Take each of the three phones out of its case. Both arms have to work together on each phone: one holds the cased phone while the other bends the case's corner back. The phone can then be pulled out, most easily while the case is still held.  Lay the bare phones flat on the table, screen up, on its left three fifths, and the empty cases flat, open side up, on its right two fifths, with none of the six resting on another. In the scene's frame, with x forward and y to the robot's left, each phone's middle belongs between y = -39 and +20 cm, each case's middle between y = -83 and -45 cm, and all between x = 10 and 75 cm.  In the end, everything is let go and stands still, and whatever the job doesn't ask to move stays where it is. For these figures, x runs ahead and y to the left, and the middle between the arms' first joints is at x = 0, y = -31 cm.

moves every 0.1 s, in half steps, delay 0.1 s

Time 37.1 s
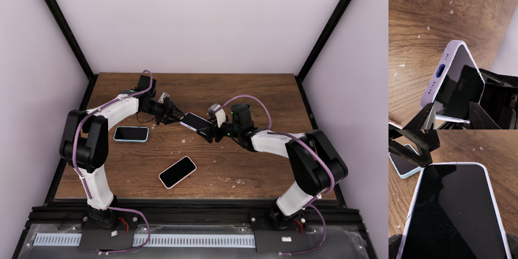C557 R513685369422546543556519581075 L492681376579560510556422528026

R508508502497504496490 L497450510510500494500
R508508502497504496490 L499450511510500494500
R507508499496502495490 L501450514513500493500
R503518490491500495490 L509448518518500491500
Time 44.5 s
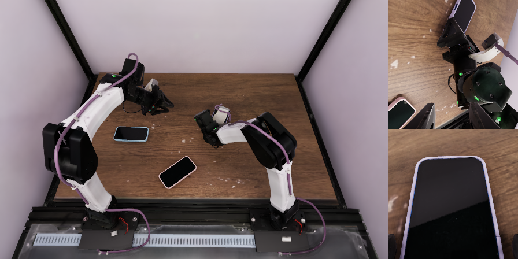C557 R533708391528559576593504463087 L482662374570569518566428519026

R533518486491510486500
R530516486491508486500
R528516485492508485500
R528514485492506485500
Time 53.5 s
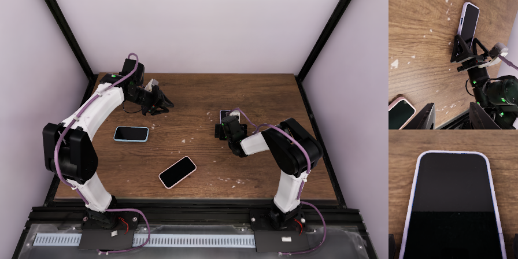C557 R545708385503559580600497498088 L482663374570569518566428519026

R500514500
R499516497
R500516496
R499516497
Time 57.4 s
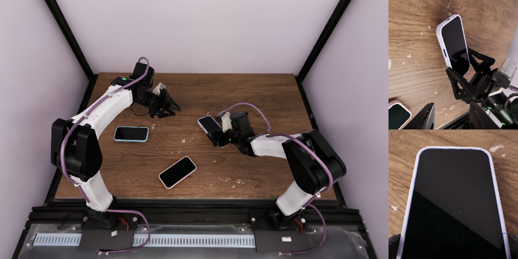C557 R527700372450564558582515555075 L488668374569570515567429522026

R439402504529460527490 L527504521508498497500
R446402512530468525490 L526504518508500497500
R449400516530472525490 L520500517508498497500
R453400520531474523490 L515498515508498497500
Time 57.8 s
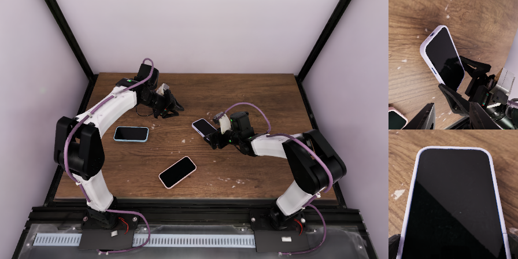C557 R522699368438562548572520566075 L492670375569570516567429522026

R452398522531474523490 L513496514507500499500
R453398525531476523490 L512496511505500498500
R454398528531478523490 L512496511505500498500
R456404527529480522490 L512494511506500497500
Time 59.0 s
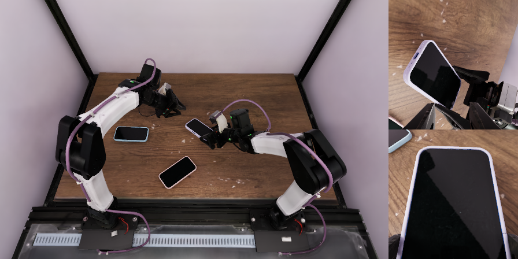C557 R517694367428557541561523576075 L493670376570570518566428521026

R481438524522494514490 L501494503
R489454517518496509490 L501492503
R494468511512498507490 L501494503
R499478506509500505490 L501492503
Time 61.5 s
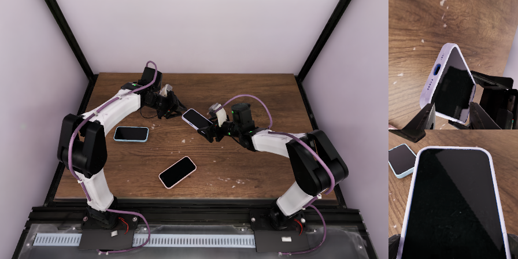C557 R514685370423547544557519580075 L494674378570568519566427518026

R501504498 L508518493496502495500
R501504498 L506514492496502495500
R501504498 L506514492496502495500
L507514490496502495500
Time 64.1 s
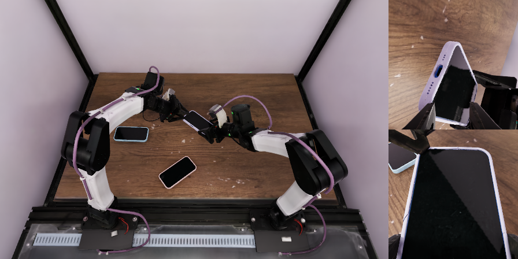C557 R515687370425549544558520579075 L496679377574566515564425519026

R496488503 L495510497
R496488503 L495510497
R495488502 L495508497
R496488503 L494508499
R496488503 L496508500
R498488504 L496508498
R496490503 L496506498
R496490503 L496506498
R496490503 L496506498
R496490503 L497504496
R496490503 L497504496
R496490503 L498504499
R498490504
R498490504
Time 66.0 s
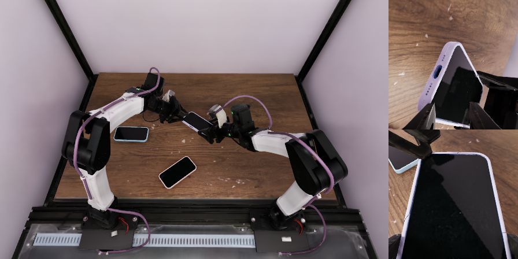C557 R515687369424548543557520579075 L496680377573567514564426520026

R500494504 L502496501
R500494504 L496486498501498494500
R500494504 L489478499499496486500
R501494503 L484464496499496486500
R500494504 L480448496499496488500
R502496505 L483448498501496494500
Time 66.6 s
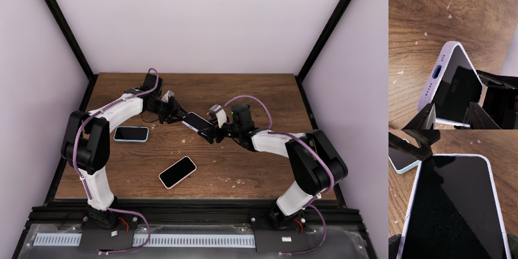C557 R514686369423547542556520580075 L495680376575564513562424521026

R503500504 L488454498502496496500
R506504506500506496490 L490458502505496496500
R507504504498506495490 L494460503505498496500
R507504504498506495490 L494460503505498496500
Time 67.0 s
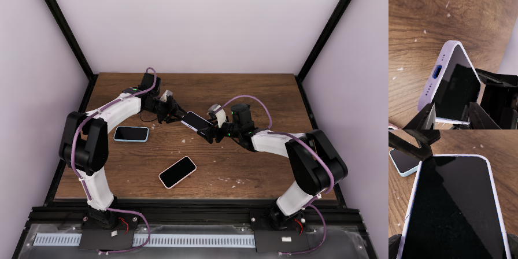C557 R513685369422546542555520581075 L494679376575564513561424522026

R509506505498506495490 L494460503505498496500
R509506505497506496490 L494464503506498497500
R509510505497504496490 L495470504505498496500
R508516502495504497490 L502478505
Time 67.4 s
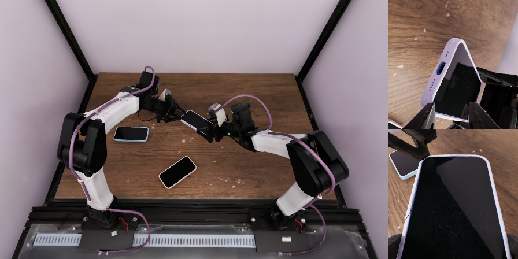C557 R513683370422545544556518581075 L493677376575565513561424523026

R507528495491502495490 L508480506506502497500
R506540485485500494490 L514478507510502494500
R505546478481498492490 L515476510510502494500
R502544479483498493490 L514476512510502494500
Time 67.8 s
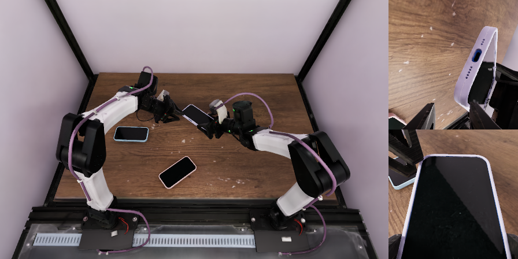C557 R514680373423542548558514580075 L491677375574566513562426526026

R504544480483498493490 L511478513512502495500
R503538481485498494490 L511480510510502494500
R505534487488498496490 L509488505507502495500
R502528488490498497490 L506494501
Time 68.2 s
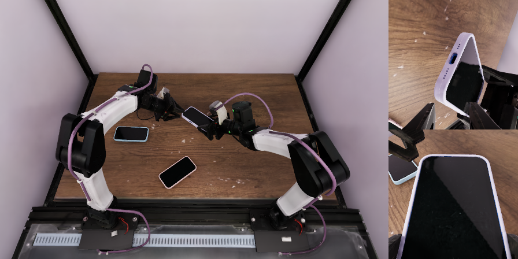C557 R514683372424546546558517579075 L492674377575564516560424523026

R501518489494498499490 L504500497
R500510491 L503504495
R499504493 L501504494
R500500496 L501504494
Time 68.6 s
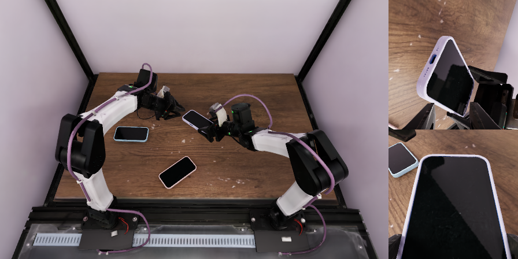C557 R515685371424548545559519579075 L492674377576563517560423521026

R497498496 L501506494
R498496499 L500506496
R497496501 L500506496
R499494502 L497506496
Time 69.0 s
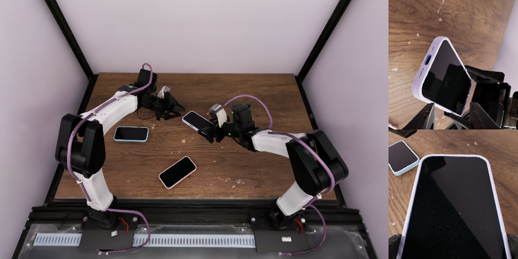C557 R515686370424548544558519579075 L493674377576563516559422521026

R499496502 L497506496
R499496502 L497508496
R499496502 L497506496
R499496502 L497508496
R501496503 L499506497
R501496503 L498504499
R499496502
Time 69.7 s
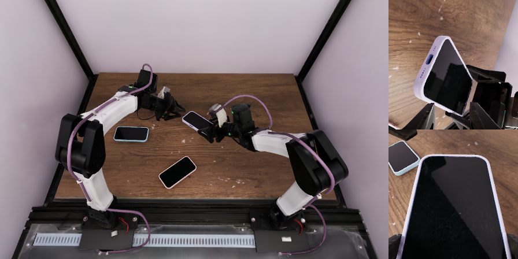C557 R515686370424548544558519579075 L493674377576563516560423522026

R499496502
hold
hold
hold
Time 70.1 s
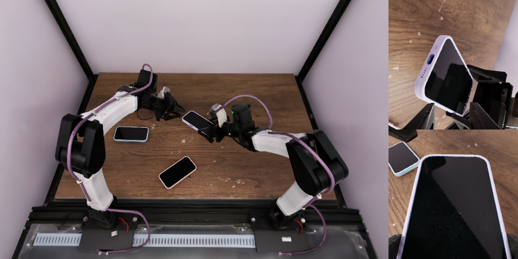C557 R515686370424547544558519579075 L493674377576563516560423522026

L501508503497500496500
L502512505495500493500
L504520505495500493500
L506526506
L508530506
L509532509
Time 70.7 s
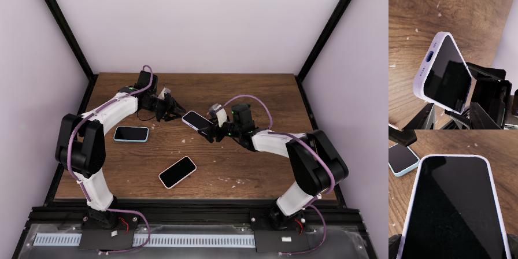C557 R515686370424547544558519579075 L493675376578561514558421522026

L509534509
L509538509
L508536506
L508530506
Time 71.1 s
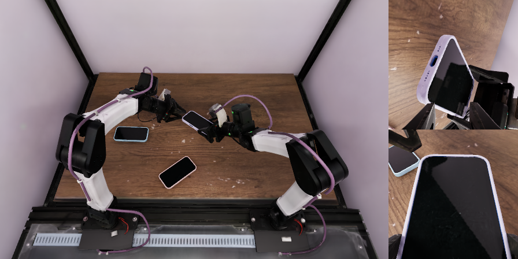C557 R515686370424547544558519579075 L494677376578561515557421523026

L508524506
L507522508
L506524506
L504522505
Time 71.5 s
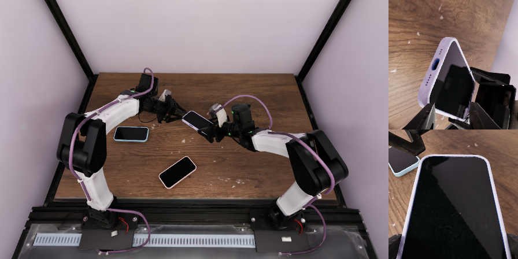C557 R515686370424547544558519579075 L494679377578560515557421523026

L502512501
L500506500
L498508499
L498508499
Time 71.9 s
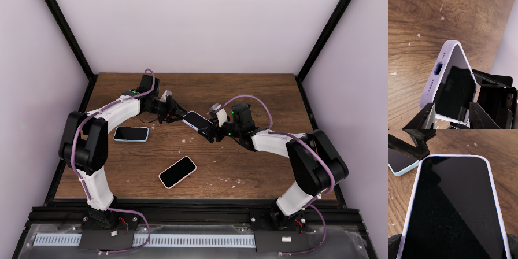C557 R515686370424548544558519579075 L495679377579560515556420523026

L498508499
L498506499
L498504499
L498504499
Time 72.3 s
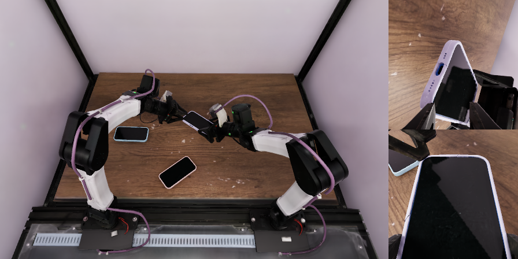C557 R515686370424548544558519579075 L495680377579560514556421523026

L498504499
L498504499
L498504499
L498504499
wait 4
L494492499502500501500
L488482498505500498500
L483468498
L478452500
L483452498
L483452498
R501498503 L486454501
R500498504 L486454501506500497500
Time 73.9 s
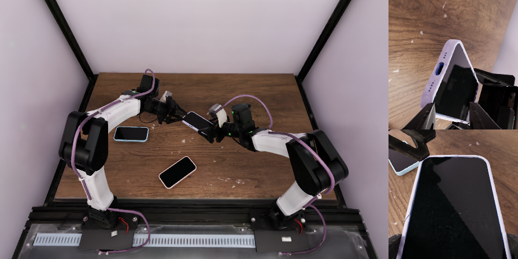C557 R515686370423548543557520580075 L494680376578561513557421523026

R502498505 L487454502506498497500
R502498505 L487454502506498497500
R503500504 L491456504506500497500
R504504502 L498460508509500496500
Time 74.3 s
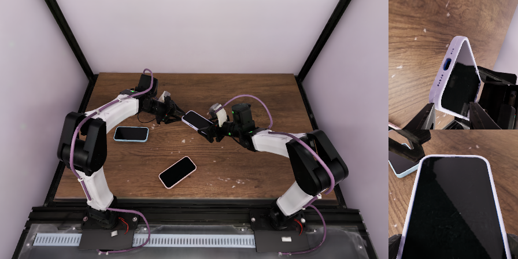C557 R514684371423546545557518580075 L492678376578562513558422526026

R504508497 L504468509510502494500
R505510496 L506482506507502495500
R503510495 L505492503505502496500
R503508495 L505496503
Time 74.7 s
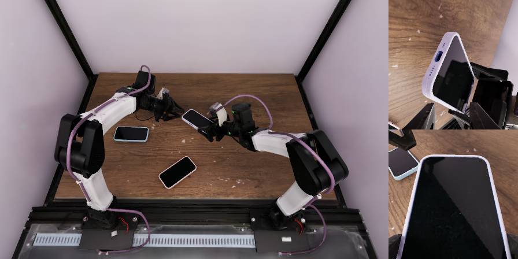C557 R514684371423545545558518580075 L492674376578561515557421523026

R503508495 L504496505
R501508494 L504498505
R500506496 L504498505
R501504498
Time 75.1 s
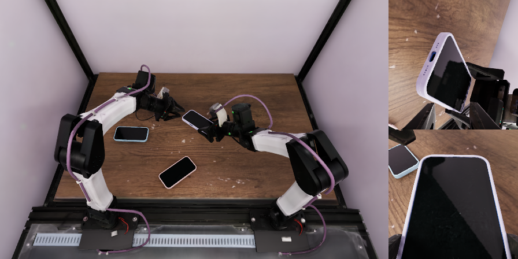C557 R515685371424547545558519579075 L492674377579560515556420522026

hold
L500504500
L500506500
L498506499
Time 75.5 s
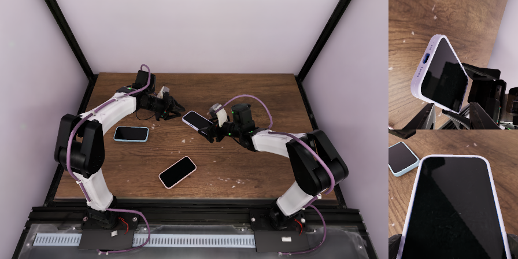C557 R515686370424547544558519579075 L493673377579559515555419521026

L498506499
L502514501495500502500
L503522504492500503500
L504528505492500503500
L507534504492500503500
L508532502492500503500
L511530501495500502500
L511532501
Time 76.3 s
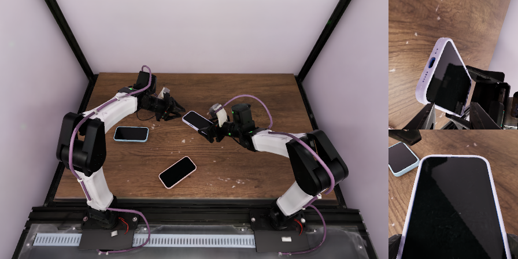C557 R515686370424547544558519579075 L493675378579559515556420522026

L511536501495500502500
L508540497492498503500
L508540493489498503500
L507538490489498503500
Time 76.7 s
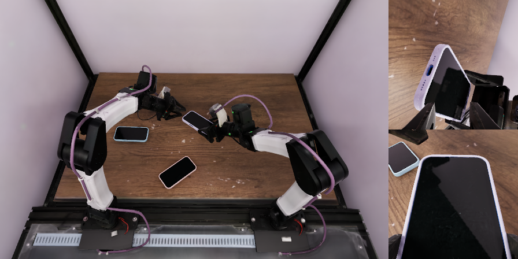C557 R515686370424547544558519579075 L493676379580558516555419520026

L506536489489500503500
L504538488489500503500
L504538488488500505500
L504538488488500505500
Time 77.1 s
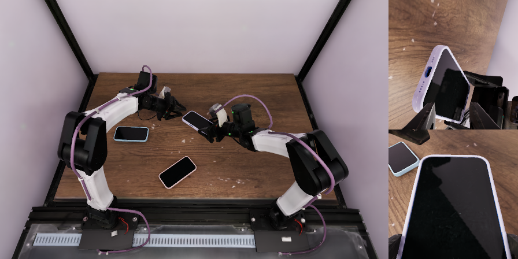C557 R515686370424547544558519579075 L494676379580558516555419520026

L504534488489500503500
L500522491492498503500
L497508496
R497496501
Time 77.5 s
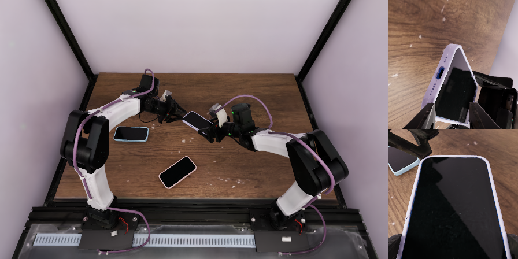C557 R515686370424548544558519579075 L494680378579559514556420524026

R497496501
R499496502
R499496502
R499496502 L499506493502500501500
R499496502 L501508489504500500500
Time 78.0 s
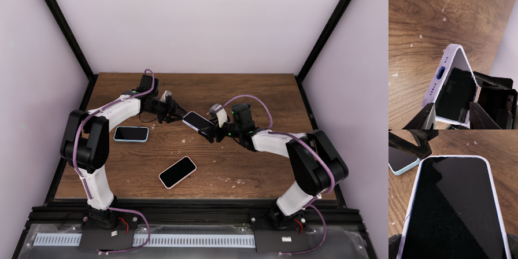C557 R515686370424548544558520579075 L494680378579559514556420524026

R499496502 L500506491
R496492503 L501498494
R496490503 L504484497505500498500
R496492503 L504480500507500499500
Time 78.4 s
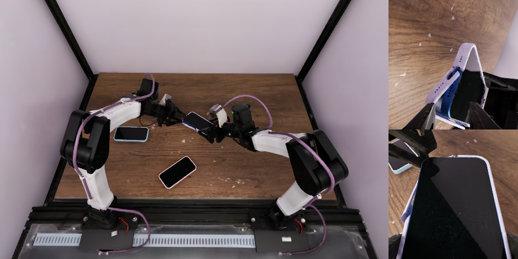C557 R515686370424549544558520579075 L494684377579560513556421525026

R497494501 L504478500505502498500
R497496501 L504478500505502498500
L505478498506502497500
L505480498505502498500
